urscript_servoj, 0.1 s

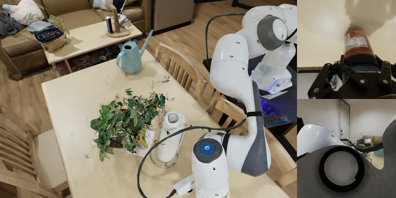R joints 8 76 51 -69 -34 136 -58, 562 575 90, -11 44 -89, -97 -24 0, 75. Camera 783 587 816, -14 -63 -76, -97 22 -1
servoj([0.1354, 1.3208, 0.8978, -1.1968, -0.5857, 2.3816, -1.0087])
rq_move(37)

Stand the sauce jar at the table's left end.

servoj([0.1473, 1.3230, 0.8885, -1.1717, -0.5877, 2.3552, -1.0125])
rq_move(152)
